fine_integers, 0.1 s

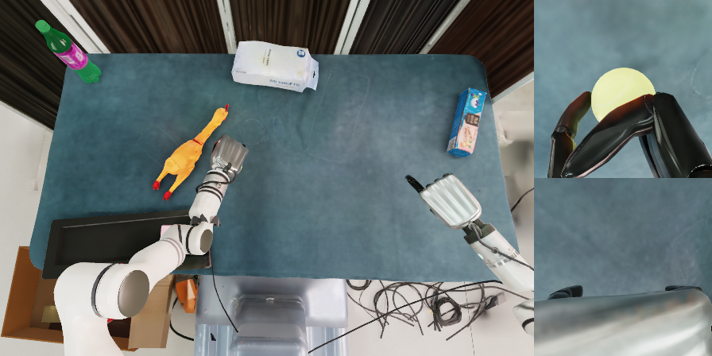R 443 -371 167, 23 21 -95, 71 63 31, 95, tips -22 70 138, -29 153 142, -31 76 88, -43 82 70, -59 83 59. L 556 117 68, -4 -4 -100, 88 -48 -1, 64, tips 28 83 127, 48 138 141, 41 79 87, 54 82 72, 65 80 56. Camera 300 -8 899, 25 2 -97, -1 -100 -2
44324,-37063,16668,12213,27195,4315,9513,-2181,6999,13791,-2920,15318,14204,-3114,7574,8788,-4330,8227,7045,-5946,8326,5853,55633,11724,6830,26920,15898,-829,6409,2809,8346,12722,4759,13757,14133,4088,7885,8664,5355,8238,7170,6512,7951,5594

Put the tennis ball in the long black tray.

44353,-37052,16670,12216,27202,4315,9952,-2177,7040,13774,-2928,15270,14212,-3114,7574,8788,-4329,8228,7042,-5946,8326,5853,54312,14289,10206,26872,15849,-714,1907,2810,8341,12725,4759,13756,14133,4088,7885,8664,5355,8238,7169,6512,7951,5594
